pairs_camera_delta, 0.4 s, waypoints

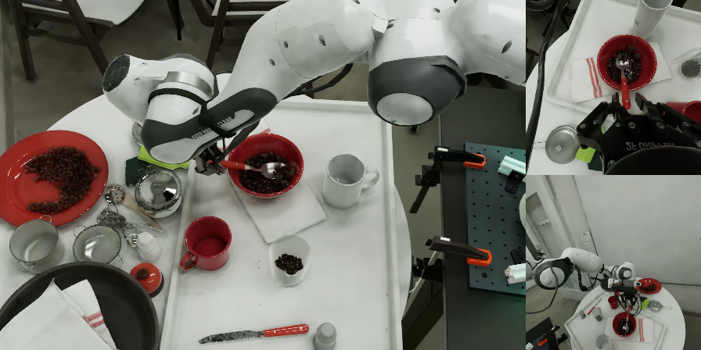R -93 -28 1250, 44 41 80, 20 82 -53, 38. Camera 1132, 0 -54 -84

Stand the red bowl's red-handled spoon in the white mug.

position x=-3 y=+1 z=+4 rotation rx=+0.5 ry=-0.4 rz=+0.5 grip=-1
